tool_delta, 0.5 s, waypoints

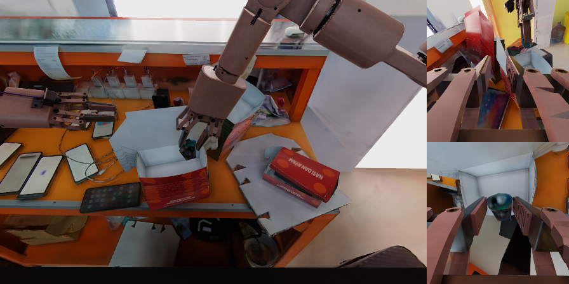R -55 351 336, -41 91 2, 91 40 13, 36. L -250 300 387, 93 27 24, 16 30 -94, 22. Base. Head 0 46. Camera 575, 0 72 69, 100 0 0

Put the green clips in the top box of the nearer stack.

R505481529500500497464 L500500500500500500501 B500500500 E500499
